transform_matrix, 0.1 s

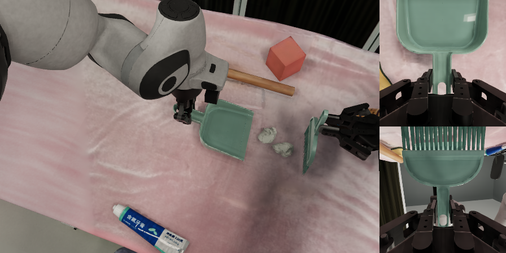R 539 -158 159, -14 99 -4, -99 -14 5, 19. L 508 150 74, -1 -5 -100, -99 -10 1, 28. Camera 87 -14 840, 44 17 -88, 36 -93 0
right matrix: -0.048 -0.989 -0.142 0.539 -0.045 -0.140 0.989 -0.158 -0.998 0.054 -0.038 0.159; gripper: 0.019
left matrix: 0.103 -0.995 -0.007 0.508 -0.993 -0.103 -0.049 0.150 0.048 0.012 -0.999 0.074; gripper: 0.028

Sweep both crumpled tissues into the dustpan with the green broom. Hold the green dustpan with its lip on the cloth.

right matrix: 0.001 -0.993 -0.115 0.555 -0.001 -0.115 0.993 -0.160 -1.000 -0.001 -0.001 0.152; gripper: 0.000
left matrix: 0.114 -0.993 0.000 0.518 -0.993 -0.114 -0.039 0.146 0.039 0.005 -0.999 0.056; gripper: 0.000
